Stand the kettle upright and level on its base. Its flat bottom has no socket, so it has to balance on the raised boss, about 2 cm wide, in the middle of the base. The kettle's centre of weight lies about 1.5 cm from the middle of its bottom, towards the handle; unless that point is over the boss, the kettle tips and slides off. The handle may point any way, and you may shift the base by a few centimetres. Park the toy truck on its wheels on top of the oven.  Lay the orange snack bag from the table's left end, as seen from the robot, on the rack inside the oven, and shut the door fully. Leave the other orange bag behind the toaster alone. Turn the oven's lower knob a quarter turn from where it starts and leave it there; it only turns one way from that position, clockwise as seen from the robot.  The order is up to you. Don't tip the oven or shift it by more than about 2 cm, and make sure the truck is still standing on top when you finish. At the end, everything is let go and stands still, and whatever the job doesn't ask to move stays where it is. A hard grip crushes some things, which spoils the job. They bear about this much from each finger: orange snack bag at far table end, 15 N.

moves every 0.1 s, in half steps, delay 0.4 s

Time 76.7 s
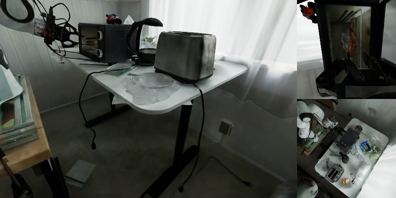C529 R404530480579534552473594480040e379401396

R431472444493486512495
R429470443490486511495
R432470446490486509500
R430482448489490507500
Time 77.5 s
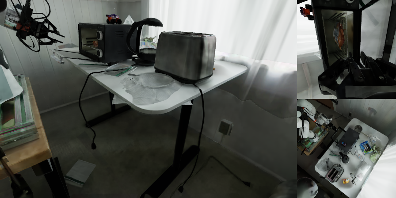C529 R382527464568547556464588470029e370395376

R440548477484510502500
R441558483484512500500
R445562490484514500500
R451562495484514500500
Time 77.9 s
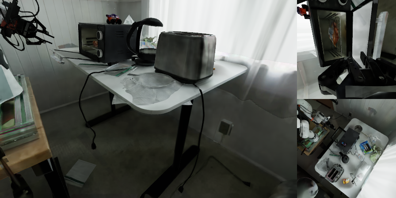C529 R373529457566552554461585466029e367394371

R458558497486514502500
R462550498490514501500
R471536501494510500500
R483530505496508499500
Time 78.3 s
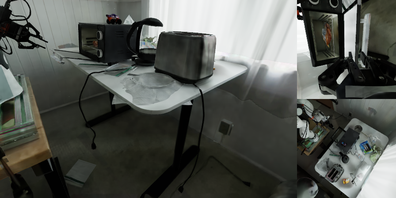C529 R366535453568556548459583462029e367396379

R494524508498508499500
R499522511498508501500
R504522514500506500500
R507524517
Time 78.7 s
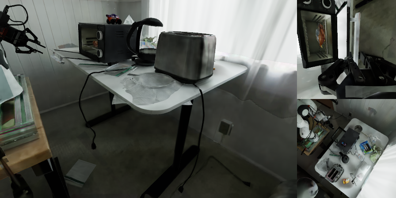C529 R363541452569558543457581459029e367399389

R509524518
R505520519
R503516520
R499512519
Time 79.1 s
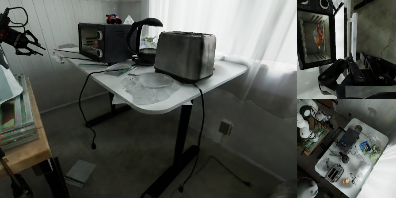C529 R363543452570559541456580459029e368400392

R499510519
R498508517
R500508516
R500510515
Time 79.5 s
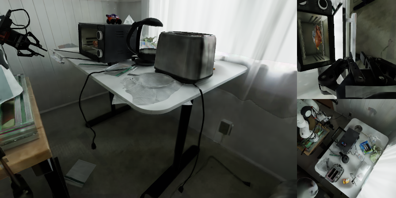C529 R364544452570559540456580459029e368401394

R500510508
R499506504
hold
hold
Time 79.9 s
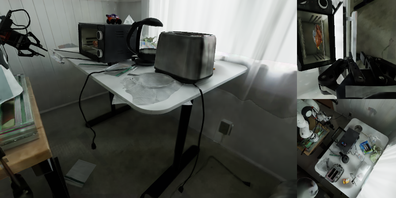C529 R364545454570558541456581460029e368401396

R502496499
R502496499
R502496499
R502496499
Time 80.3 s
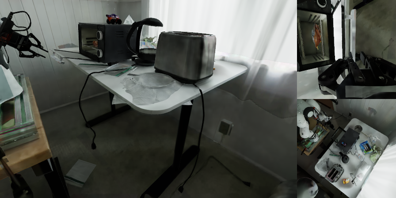C529 R364546455570559540456580460029e369403398

R502496499
R502496499
R501496498
R499496498
R499496498
R499496498
R499496498
R499496498
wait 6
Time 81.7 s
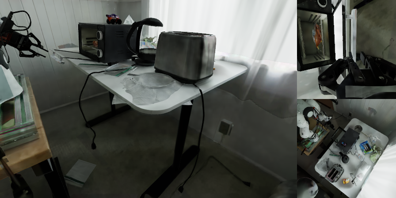C529 R364545455570558541456581461029e369402398

hold
R514514507
R527526516
R539534521
R541544522
R536548519
R527546516
R500500500500500500500
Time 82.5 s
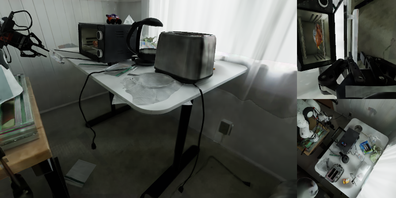C529 R367545456571557542457581461029e369402398

hold
R500498500
hold
hold
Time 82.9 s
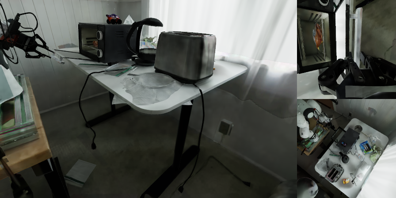C529 R369547457570557542458581460029e370403399

R497502495498504501500
R492508494495506503500
R490512492495506503500
R488516493497504503500
R494516500
R499520502
R501520502
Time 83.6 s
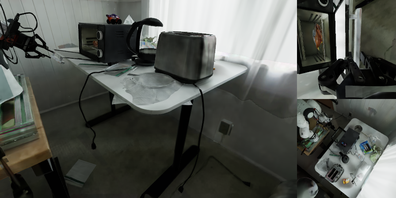C529 R369547457571558541457581461029e370403399

R503524505
R508526508
R508526508
R509528512
R510528514
R508526514
R511526518
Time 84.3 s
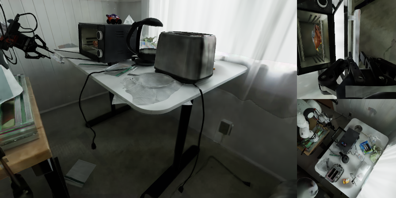C529 R370548456571558540457581460029e371403400

R514526521
R514524521
R512520520
R509516518
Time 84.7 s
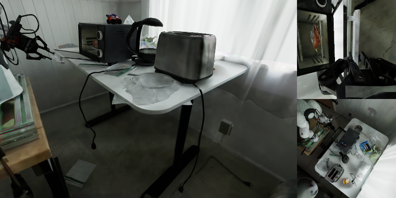C529 R370549456570558540457580459029e371404401

R509514518
R507512519
R507512517
R504510515
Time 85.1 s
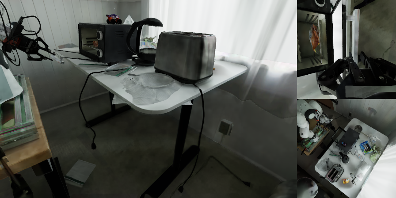C529 R371550457570559540456580459029e372405402

R503508512
R502504506
hold
hold
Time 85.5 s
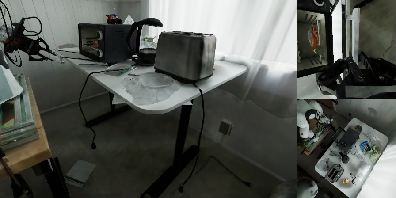C529 R372552458570559540455580460029e372405403

R497498497
R497496497
R497496497
R497496497
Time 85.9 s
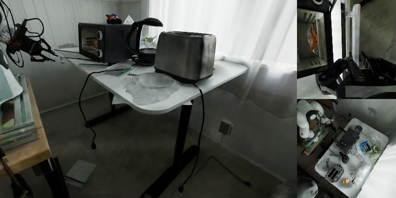C529 R372552459570559539455580460029e373406405

R497496497
R497496497
R497498497
hold
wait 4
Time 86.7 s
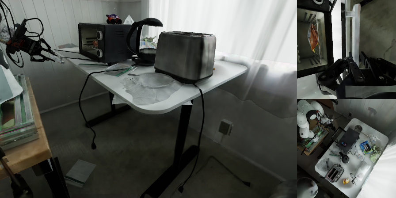C529 R372552459571559540456580460029e373406404

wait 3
R504486499495502503500
R504472501492502508500
R507454504487500514500
R511438510484498517500
R521416517480496520500
R529398523479496522500
R537386531478494525500
R545380536480494526500
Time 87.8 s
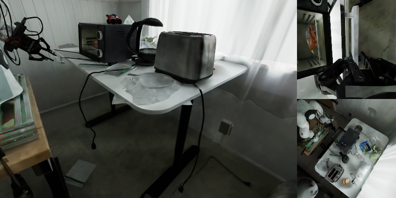C529 R371551458568565535450575457029e373403399

R551382542480492526500
R556388547483492527500
R559398550481492528500
R562406552481492528500
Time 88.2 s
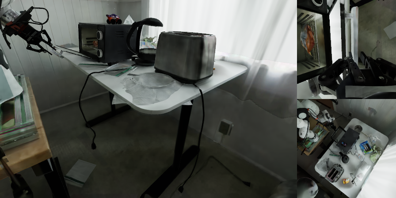C529 R373540460558578523439561448029e373396383

R563414558479492529500
R564422561479494530500
R567430565477494529500
R568436567475494530500
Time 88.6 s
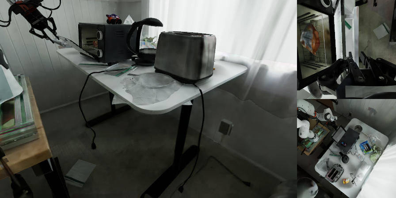C529 R379527464546588514432544442029e371393369

R569448573473494530500
R570458576471494531500
R571474578474496528500
R568488577480496524500
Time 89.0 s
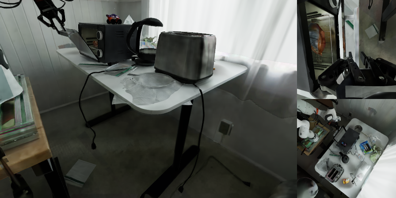C529 R387516471531595504427527438029e374393367

R555500564486496516500
R549506557491496513500
R545506550492496510500
R538506542494496508500
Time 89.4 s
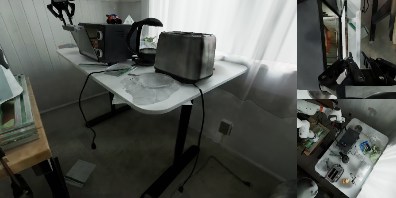C529 R395509477519598492425509435029e378394374

R538506540496498507500
R537508536497498505500
R536508534497498505500
R533508529497496505500
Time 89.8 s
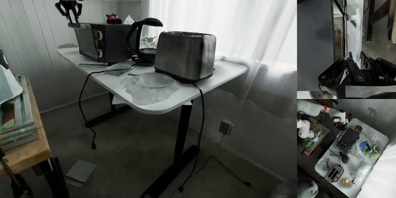C529 R399509483515598489425504434029e381395381

R533506529497496505500
R533506529497498505500
R534506528
R534506528
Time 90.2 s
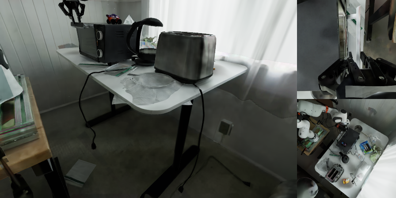C529 R401509485514598488425503434029e382396384

R531508525
R527508522
R524508518
R523508517
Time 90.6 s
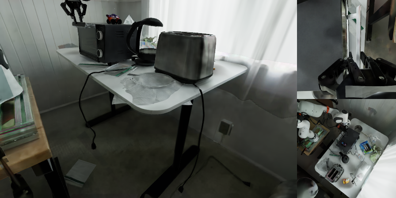C529 R403509487513598488424502435029e383397385

R523508515
R523508515
R520508513
R515506508
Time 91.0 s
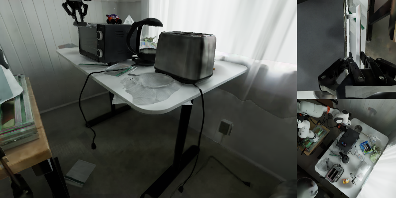C529 R404509488513598487424502435029e384397386

R512506507
R510506506
R512506505
R512506505
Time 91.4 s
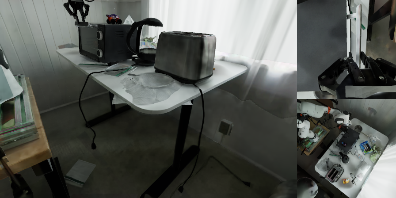C529 R405509489511598486425500434029e384398388

R506498500
R501490496
R501468496
R499446496
R492432486
R484426473
R466444443502500499507
R454464423502498499507
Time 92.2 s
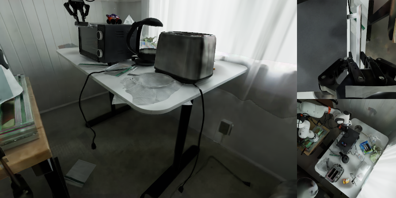C529 R405508489511598486425499434029e384398387

R450482414501498498505
R459492424
R466500428501500498522
R470506436503500497522
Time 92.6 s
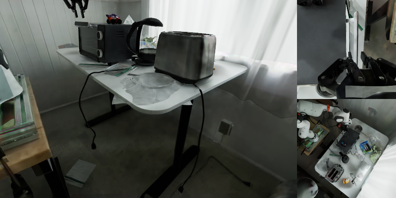C529 R404500487511598486425499434036e383396383

R474508441503502497518
R476508449505500497508
R475506455506500498500
R477506461508502498500
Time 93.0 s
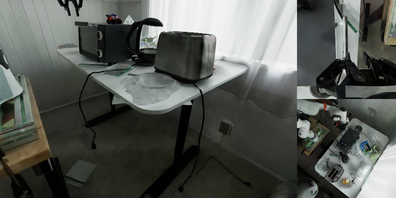C529 R400500479511598485426498433050e380394377

R478504464508502498500
R480504466507500496500
R480504466507500496500
R482502470505500497500
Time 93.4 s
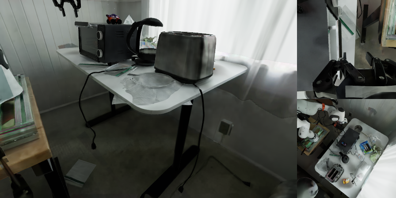C529 R398501474511598484426497433058e378394373

R483500474506502498500
R486498479508502498500
R487498483508502498500
R490496484507502496500
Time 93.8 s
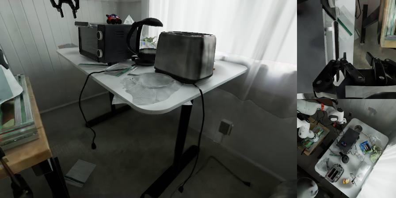C529 R397502471511598484426497433058e378393371

R490496484505502497500
R490496484505502497500
R491498488
R494500493
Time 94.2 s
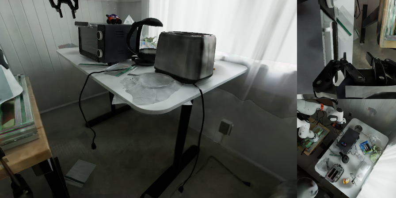C529 R396502471511598485426498433058e377393370

hold
hold
R501502504
R501502504
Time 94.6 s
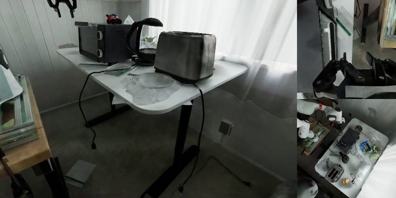C529 R395502469512598487426500433058e376393367

R502502506
R502502506
R502502506
R502502506
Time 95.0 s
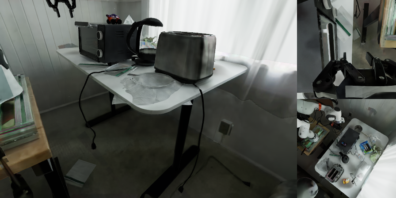C529 R395502468512598487425501434058e375393366

R502502506
R502500506
R502500506
R501498504
R503498503
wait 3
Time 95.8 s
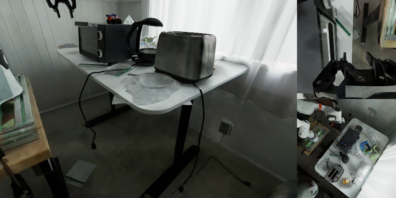C529 R395502469512598487425500434058e376393366

hold
R501498498
R503502495e500500500
R507510488495502497500e502500506
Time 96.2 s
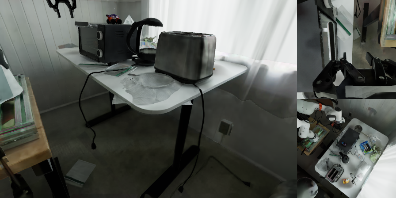C529 R395502469512598487425500434058e376393367

R512522476490506492500e502502514
R519538462482510488500e504502524
R525552448476514482500e507504533
R530564434471516477500e510506543
R535572422467518471500e512508551
R539574413464520466500e515510556
R545574407462520460500e519514561
R548570402463520456500e524516566
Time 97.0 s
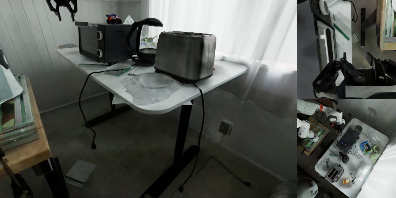C529 R398508463516596477421499439058e377394371

R552566401466518451500e529520569
R555558402467516447500e535524569
R556552406472512443500e543528569
R558546414476508440500e551532567
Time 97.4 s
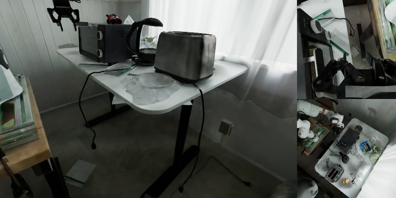C529 R404519451529585457414503448058e380395380

R556540423483504438500e555536566
R553536436490500439500e560540562
R551530449498496440500e566542559
R546528465505492443500e568546552
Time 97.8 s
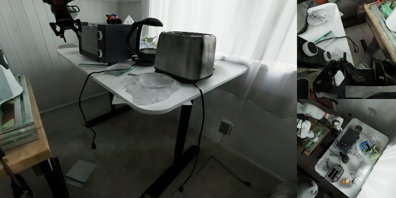C529 R413527437547566441414519453058e386399390

R542526478514488444500e573548547
R537526492523484448500e574550542
R528526505531482452500e576552536
R523524517538482457500e576554529
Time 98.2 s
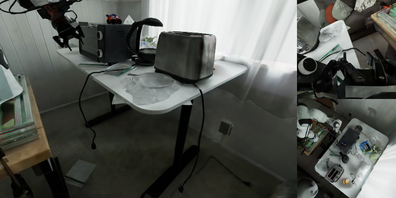C529 R421532428564547439424544452058e395405399

R516522527543482461500e577554523
R510520537549482466500e575554517
R505518540554482471500e572554512
R499516544556484477500e570552506
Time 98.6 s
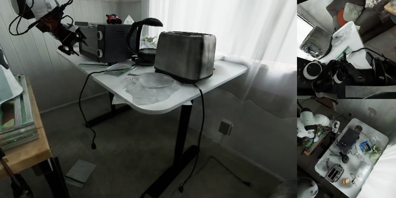C529 R427535429579535450442568455058e405412405

R495512545557486481500e565550501
R494508545556488485500e560546498
R491504544555490487500e555542496
R490500538551492490500e548538493
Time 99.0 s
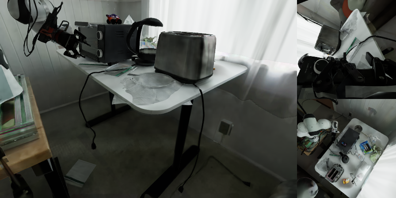C529 R428537436589532466458586471058e415420407

R490498534545494492500e542534493
R490496525538494494500e533528493
R493496519530494496500e527520493
R494496510520494497500e517512493
